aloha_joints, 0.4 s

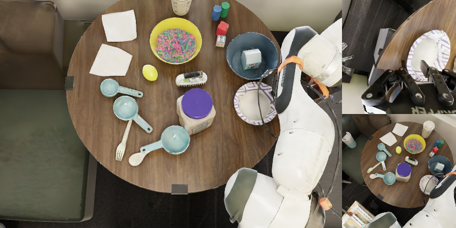R joints -26 32 2 -74 10 89 -51, 605 -217 61, -17 30 -94, -43 83 35, 40. Camera 147 117 1219, 30 1 -95, 4 -100 0
[-0.450, 0.562, 0.031, -1.284, 0.180, 1.561, -0.893, 0.45]

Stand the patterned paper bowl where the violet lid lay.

[-0.444, 0.540, 0.037, -1.384, 0.179, 1.654, -0.891, 0.45]
